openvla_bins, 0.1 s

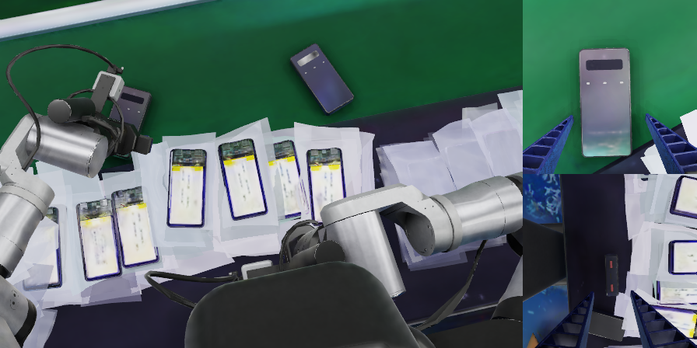R 44 155 969, -31 27 91, -21 -95 21, 49. L -266 -83 1177, 12 -18 98, 96 28 -7, 94. Camera 1152, 0 -21 -98

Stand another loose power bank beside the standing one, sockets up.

128 128 128 128 128 128 123 129 128 129 128 127 127 134
